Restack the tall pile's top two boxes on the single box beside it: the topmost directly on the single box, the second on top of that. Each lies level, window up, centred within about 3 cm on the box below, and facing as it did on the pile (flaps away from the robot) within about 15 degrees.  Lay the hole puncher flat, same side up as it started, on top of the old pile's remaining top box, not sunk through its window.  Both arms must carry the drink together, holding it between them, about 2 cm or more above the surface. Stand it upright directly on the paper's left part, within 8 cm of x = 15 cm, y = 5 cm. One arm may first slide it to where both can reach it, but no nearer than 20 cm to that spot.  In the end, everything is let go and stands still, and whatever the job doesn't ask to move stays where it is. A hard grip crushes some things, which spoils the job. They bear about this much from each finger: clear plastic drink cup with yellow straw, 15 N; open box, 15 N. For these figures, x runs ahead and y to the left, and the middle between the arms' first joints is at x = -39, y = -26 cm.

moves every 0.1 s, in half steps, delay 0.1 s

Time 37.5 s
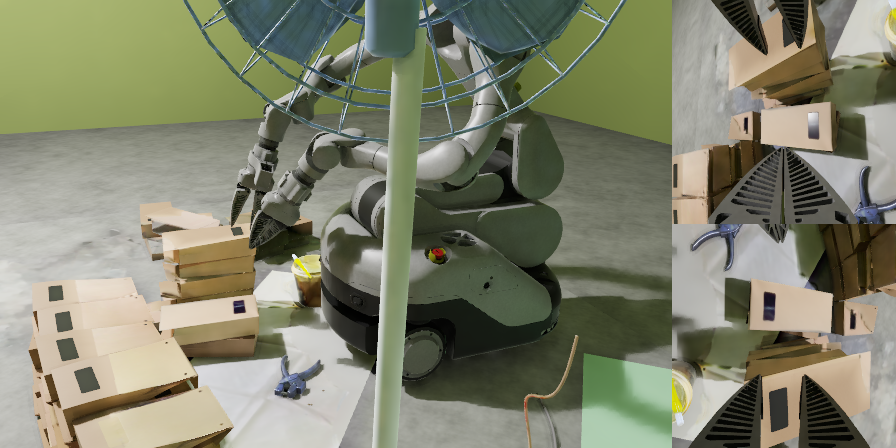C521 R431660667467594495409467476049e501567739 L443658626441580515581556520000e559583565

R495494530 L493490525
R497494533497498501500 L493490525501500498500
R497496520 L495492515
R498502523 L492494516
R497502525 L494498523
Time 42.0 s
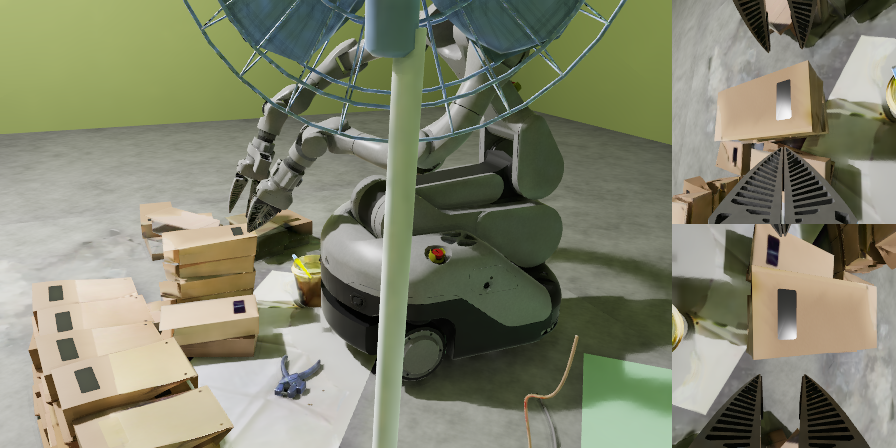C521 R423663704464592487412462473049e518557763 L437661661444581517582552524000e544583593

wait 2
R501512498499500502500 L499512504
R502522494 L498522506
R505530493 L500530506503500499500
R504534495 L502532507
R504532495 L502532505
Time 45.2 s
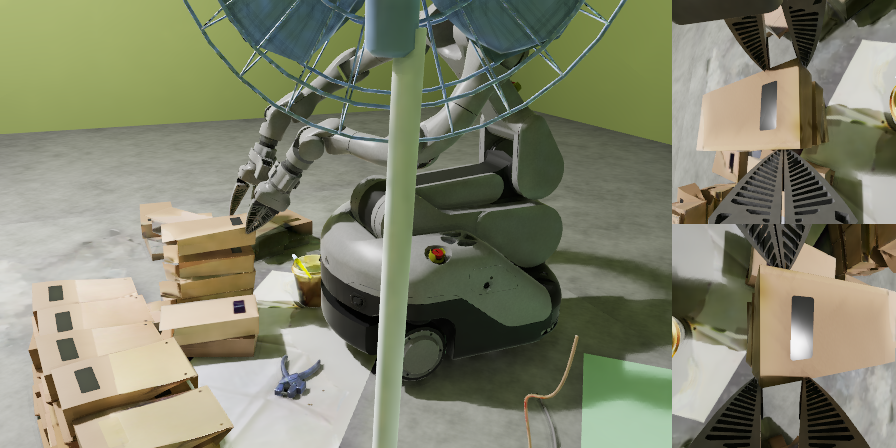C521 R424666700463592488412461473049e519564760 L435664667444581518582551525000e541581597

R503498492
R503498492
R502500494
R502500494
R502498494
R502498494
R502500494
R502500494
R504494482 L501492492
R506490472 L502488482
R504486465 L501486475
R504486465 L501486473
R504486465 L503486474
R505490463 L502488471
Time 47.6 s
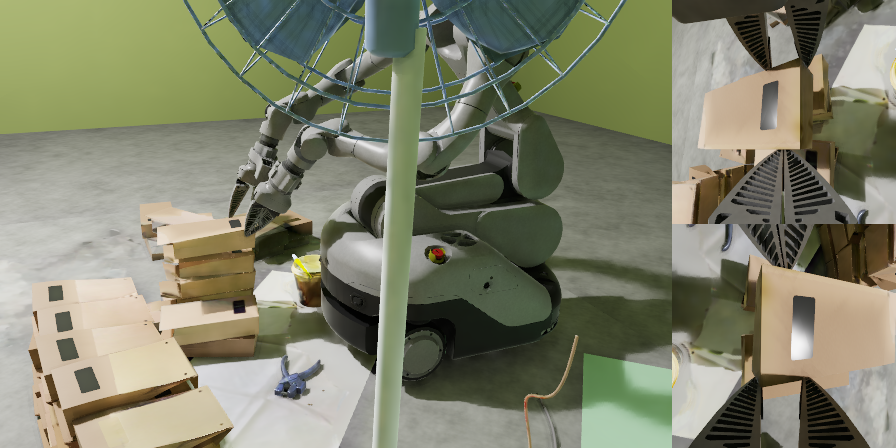C521 R427662680463592487412461473049e516572751 L437659647444581517582552524000e547582580

R507502464 L507504475
R506502466 L507502475
R507502464 L507502475
R507502464 L507504475
R506502470 L507504481
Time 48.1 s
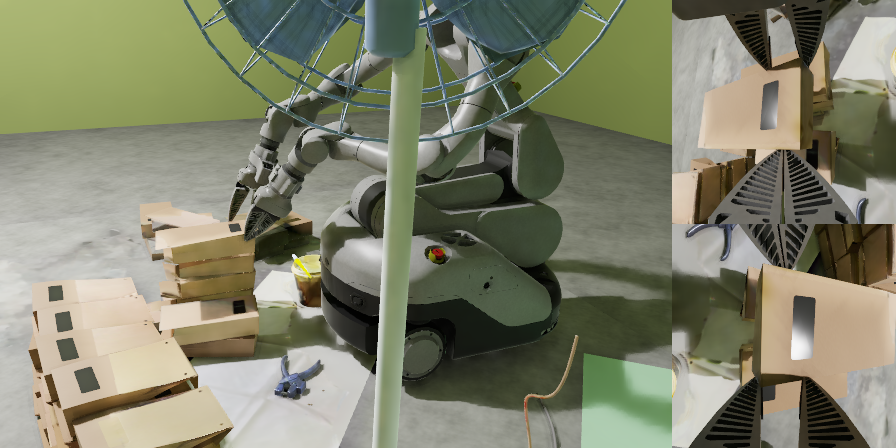C521 R428662673463592487412461473049e514575746 L438660639444581517582552524000e549583575

R506504472 L506506483
R506508470 L507510481
R505510468 L506512479
R506510466 L506510477
R506510466 L506510477
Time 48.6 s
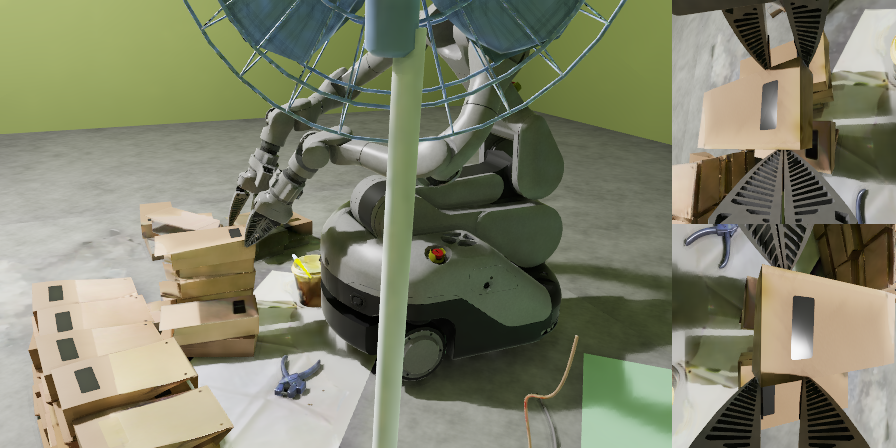C521 R429664666463592487412461473049e512578741 L439662633444581517582551524000e552583571

R506508477 L505506487
R505512481 L503512491
R504518478 L502516488
R505522474 L504522484
R506520472 L504522482
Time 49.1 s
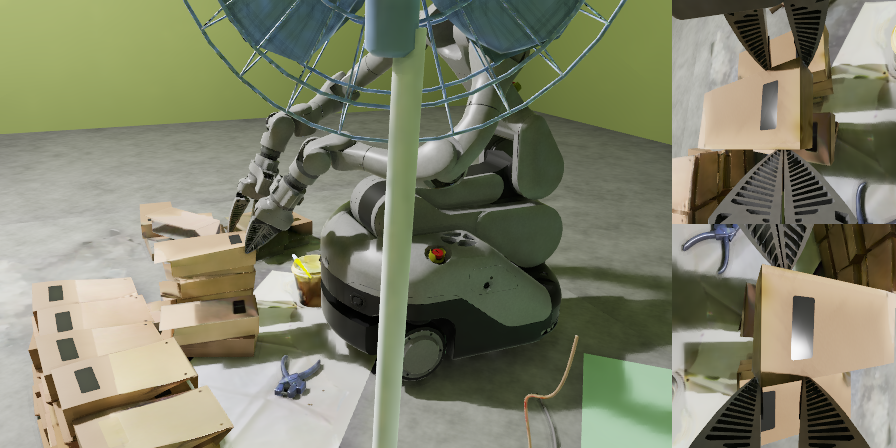C521 R430667662463592487412461473049e512580737 L440665628444581517582552524000e555583568

R506514479 L504516489
R504518482 L505518493
R503524486 L503524497
R504530484 L504530495
R506532483 L505532493
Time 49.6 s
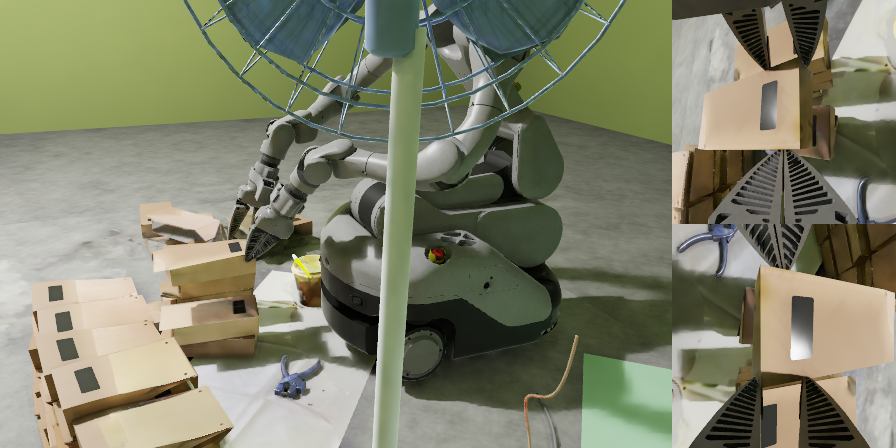C521 R430672658463592487412461474049e512583733 L440670625444581517582552524000e557584568

R508530484 L505530493
R507532488 L505532498
R505534491 L504532501
R506534494 L503532503
R506534494 L503532503
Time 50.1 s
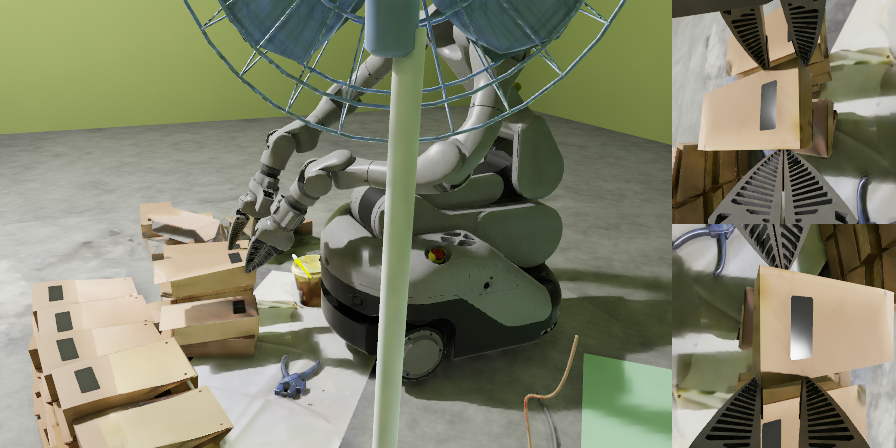C521 R430679657462592487412460474049e514585730 L440677623444581517582552524000e558585568

R507536492 L503532503
R507536492 L505532504
R508534495 L505534504
R508524495 L504524506
R508524496 L504522506
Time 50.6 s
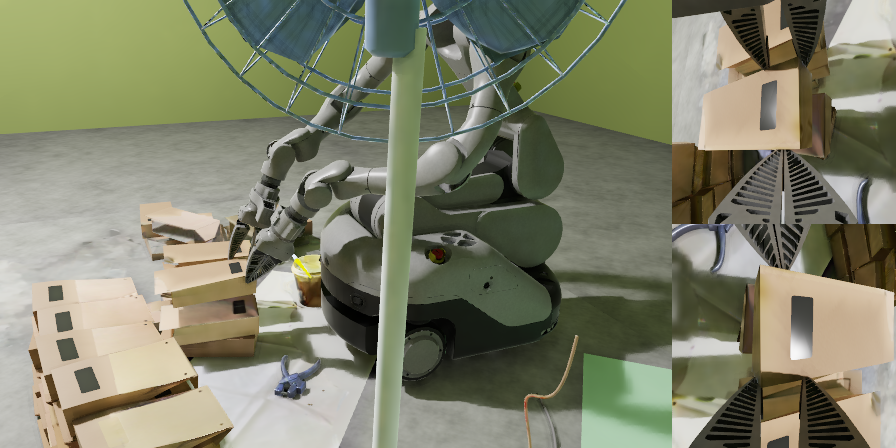C521 R430686656462592487412460474049e515587727 L440684623444581517582552524000e557585570

R506530496 L504526508
R508532496 L504530508
R508530496 L505528508
R508528496 L505526508
R508526496 L504524508
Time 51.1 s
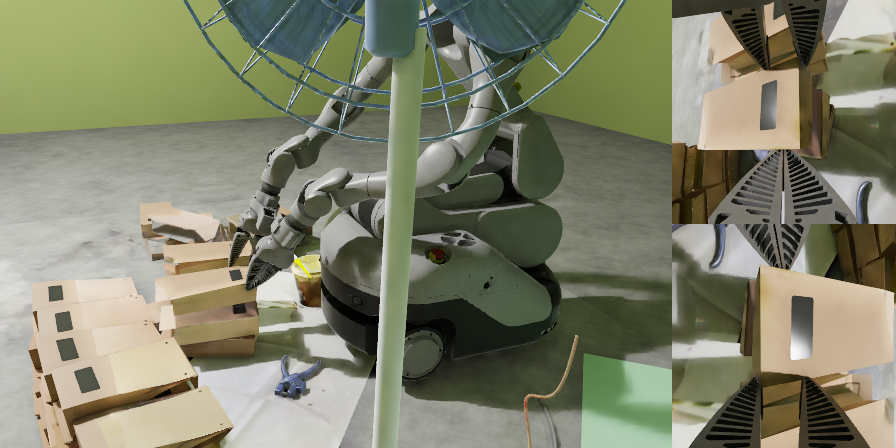C521 R430692656462592487412460474049e517589725 L440690623444581517582552524000e556586572

R508522496 L504522508
R508520496 L504518508
R506520496 L504516508
R506518496 L502514507
R506516496 L502514507
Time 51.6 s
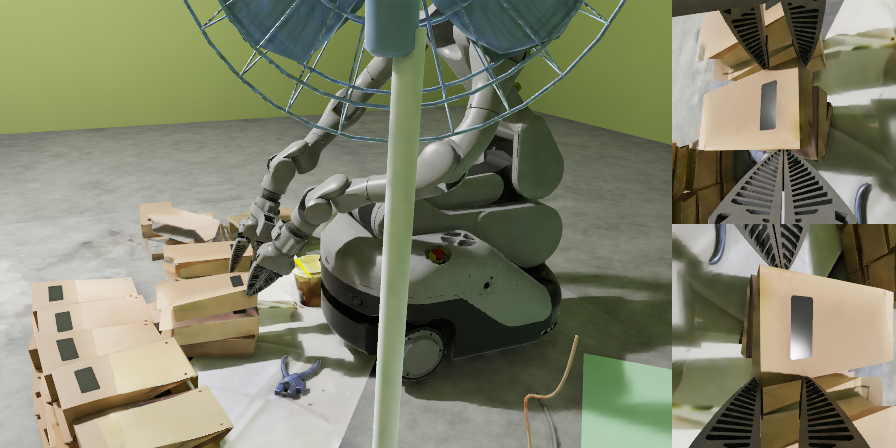C521 R430696656463592487412461474049e517590723 L440694623444581517582552524000e556586574

R506514496 L502512507
R506512496 L502508507
R505510498 L501506504
R505510498 L501506503
R504512499 L501506503
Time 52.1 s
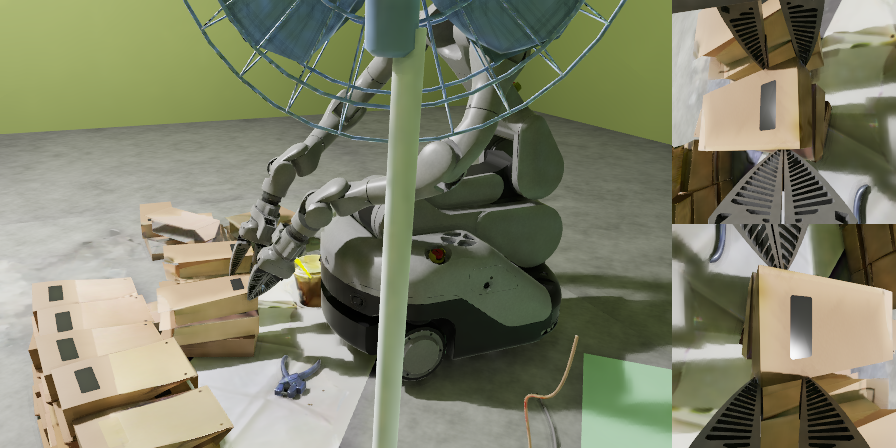C521 R430698656463592487412461474049e518590722 L441696623444581518582551524000e555586575

R504512501 L502508501
R504510501 L502508501
R503510503 L501506498
R501510503 L501506498
R501508504 L501506496
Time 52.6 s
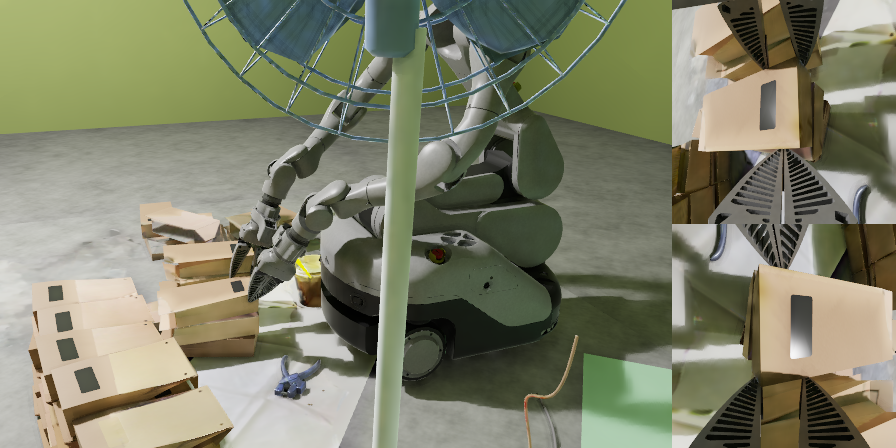C521 R430700657463592487412461473049e518590722 L441698623444581518582551524000e555586575

R501508504 L502506494
R500506506 L503504492
R499504508 L504504489
R499502508 L503502491
R500502506 L502502494
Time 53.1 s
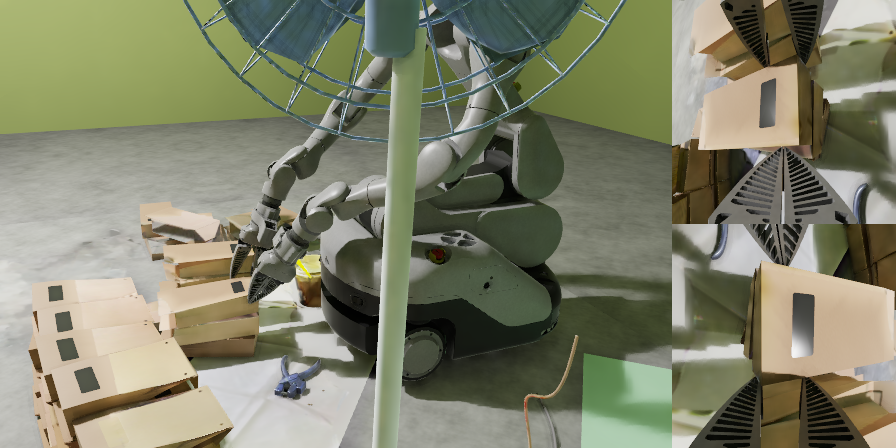C521 R430701657463592487412461473049e518590722 L441698622444581518582552524000e555586575

R499502504 L501502496
R499500504 L501504496
R499500504 L501504496
L501502496
hold
hold
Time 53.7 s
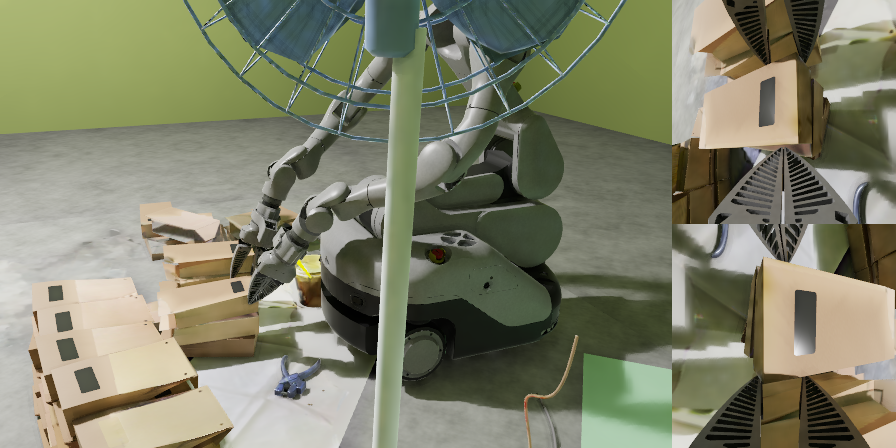C521 R430701658463592487412461473049e518590723 L441698622444581518582551524000e556586574

hold
R499498502 L501498496500502500540
R499494504 L502496494500502500540
R499484504 L502484494500500500536
R501474504 L502474494500500500514
R499472504 L503476491500500500506
R494472504 L503476491
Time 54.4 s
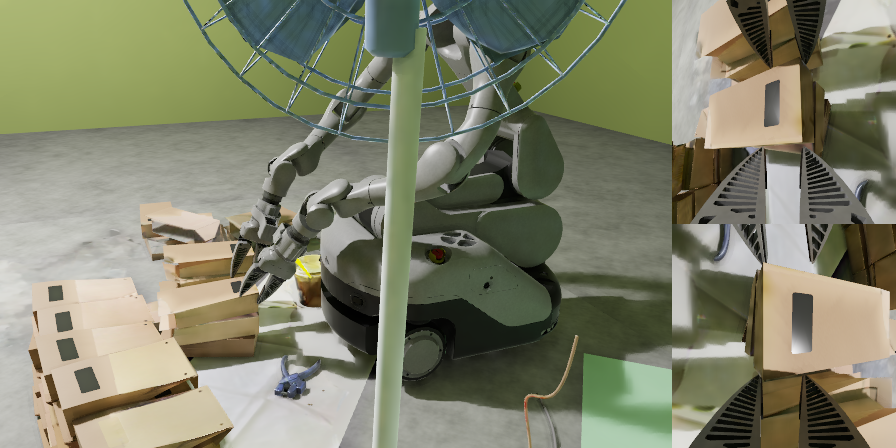C521 R431697658464592486412461473049e518589725 L441694621444580519582552524046e557586571

R492468504 L503474491
R490464503 L503472492
R490466503 L503474491
R490478503 L503486492
R491488501 L500496494
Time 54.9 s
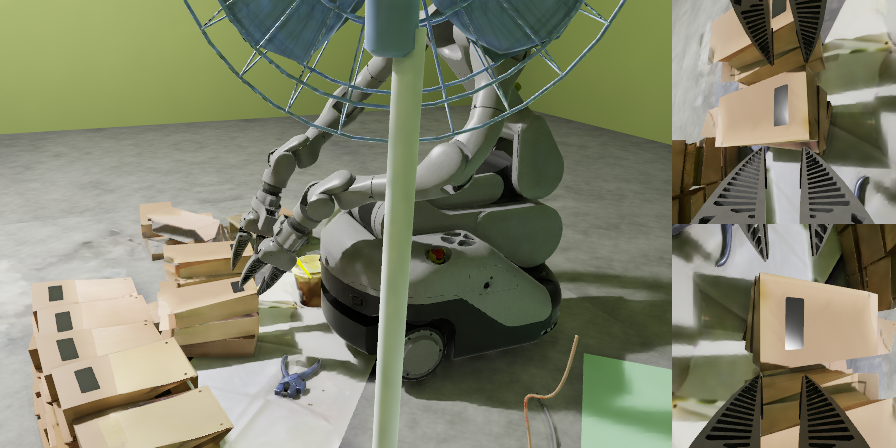C521 R431691658464592486412461473049e517588727 L442688620444580519582552524046e559586568

R493494502 L501502496
R493494502 L501502496
R493494502 L499500496
R493494502 L499500496
R496496501
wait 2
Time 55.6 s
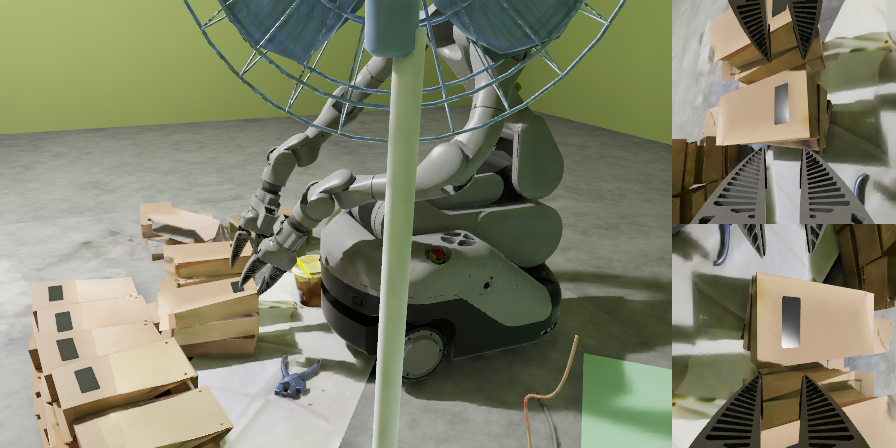C521 R430690658463592487412461473049e517588728 L442688619444581519582551524046e561586568

hold
L505510487503494497500e504502501
L521536454512476490500e517510500
L554576415524454481500e539518497
L589610383533438474500e558526498
L627634365537428469500e573528499
L658642370535424468500e578528501
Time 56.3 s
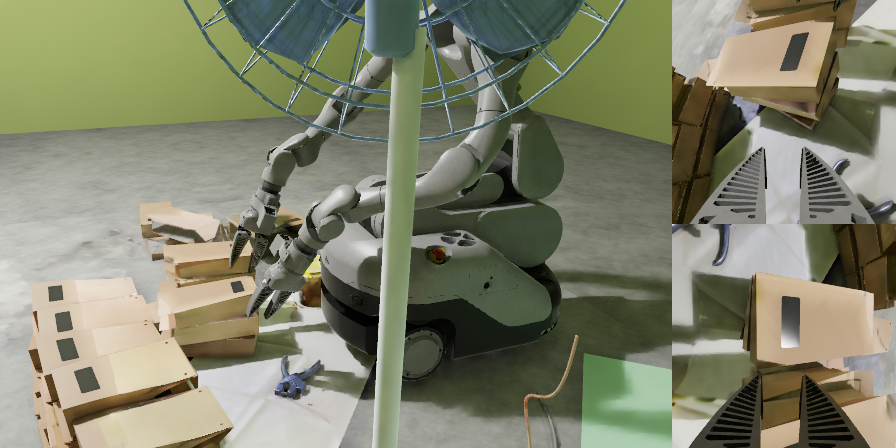C521 R430690658463592487412461473049e517588728 L454705595450585515569529566046e569589567

L672634388531430468500e576524502
L658610417524442475500e563516502
L608572454514464484500e542510502
L553534483505486491500e518504502
L515510499
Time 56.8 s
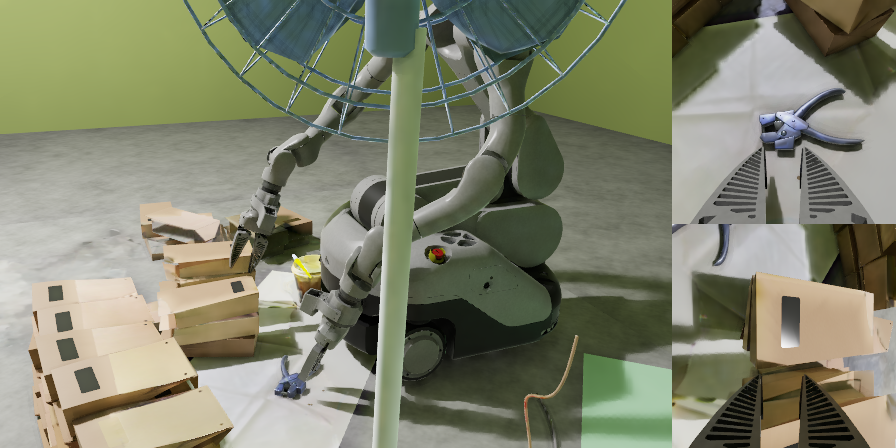C521 R430690658463592487412461473049e517588728 L483727576460591511538506592046e581593567

L503502503
hold
hold
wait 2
L497508501
L495514502
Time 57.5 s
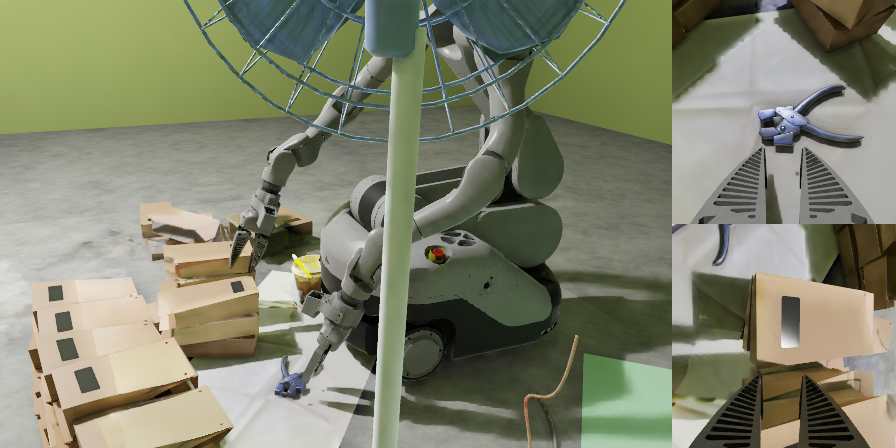C521 R430690658463592487412461473049e517588728 L485728576461591511538505592046e581593568

L483512505
L482510504
L482510502
L484508503
L484506503
